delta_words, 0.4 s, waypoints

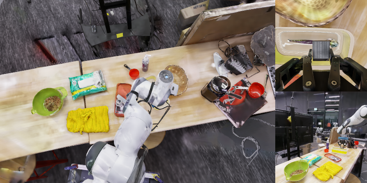R 132 1130 319, 0 100 0, 46 0 -89, 39. Camera 1216, 0 96 29, 100 0 0

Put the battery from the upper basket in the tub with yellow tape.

R left 1 down 47 away 2 cw 1 close 39
